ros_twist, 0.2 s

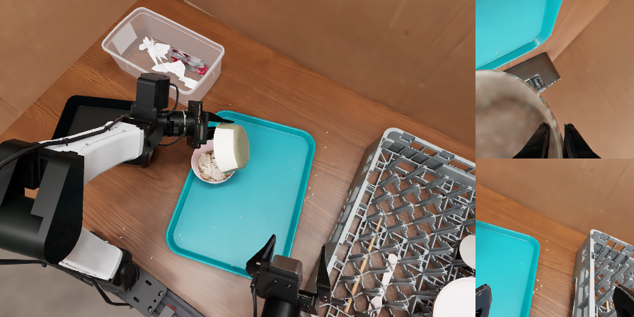R 232 -27 227, 95 22 -20, 28 -90 33, 80. L 400 233 147, 64 -67 -38, 74 41 54, 8. Camera 133 27 773, 31 21 -93, 55 -84 -1

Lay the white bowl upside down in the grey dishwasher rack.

right_twist: {linear: {x: 0.003, y: 0.061, z: 0.003}, angular: {x: 0.01, y: 0.00, z: 0.02}}
right_gripper: {position: 0.080}
left_twist: {linear: {x: 0.004, y: -0.002, z: 0.064}, angular: {x: -0.03, y: -0.04, z: -0.12}}
left_gripper: {position: 0.002}
